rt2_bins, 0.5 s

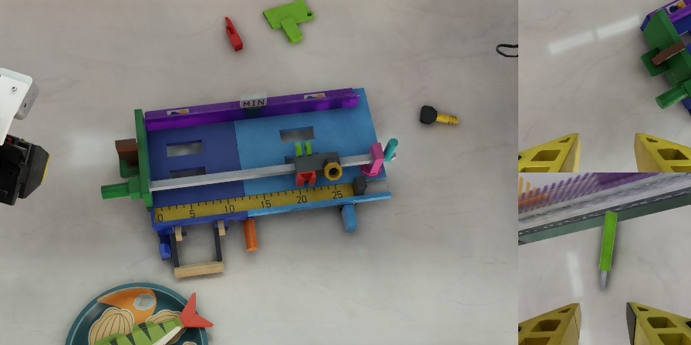R 480 -465 86, 9 -47 -88, -97 16 -19, 29. L 326 245 180, 47 -17 -86, -34 -94 0, 35. Camera 3 2 859, 40 -5 -91, -3 -100 4

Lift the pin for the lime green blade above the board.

0 128 128 127 128 128 128 174 128 128 128 128 128 128 156
